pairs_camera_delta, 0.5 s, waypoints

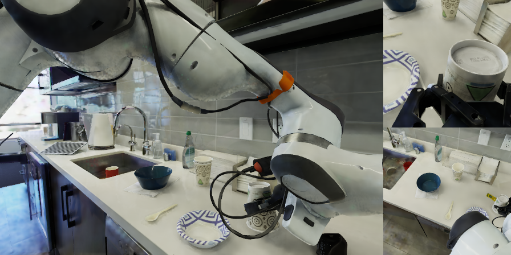R 193 227 547, -28 46 85, 93 -9 35, 72. Camera 359, 0 -100 -10

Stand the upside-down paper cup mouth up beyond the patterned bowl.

position x=-39 y=-15 z=+44 rotation rx=-33.9 ry=-9.7 rz=-17.5 grip=-1
